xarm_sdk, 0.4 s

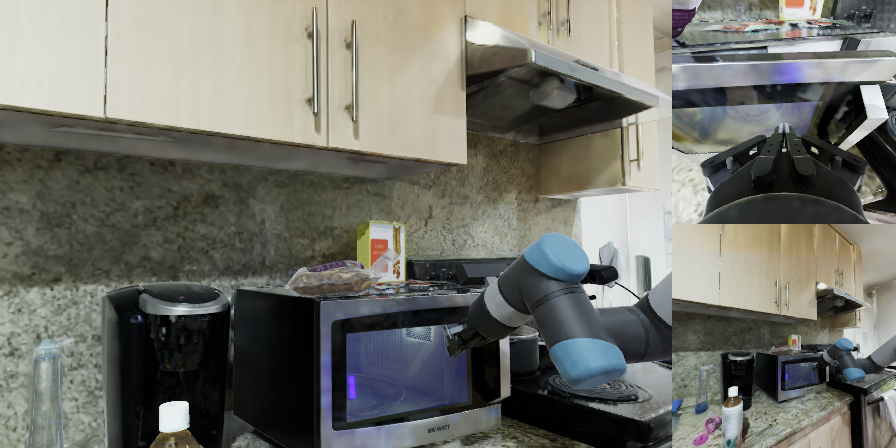R 546 -323 195, 63 -52 -58, -63 -77 0, 1. Camera 332 536 373, 47 -88 6, -88 -47 -1
arm.set_servo_cartesian([545.8, -323.3, 195.0, -180.0, -54.7, -39.4])
arm.set_gripper_position(14)

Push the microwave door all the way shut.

arm.set_servo_cartesian([557.8, -335.3, 196.2, -179.9, -54.7, -37.6])
arm.set_gripper_position(0)
